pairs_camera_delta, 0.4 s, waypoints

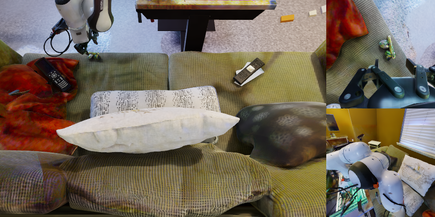R -367 -308 1143, -1 30 95, 54 -80 25, 69. Camera 982, 0 -45 -89

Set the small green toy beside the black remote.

position x=-7 y=+9 z=+4 rotation rx=-0.1 ry=+0.5 rz=-0.3 grip=+1
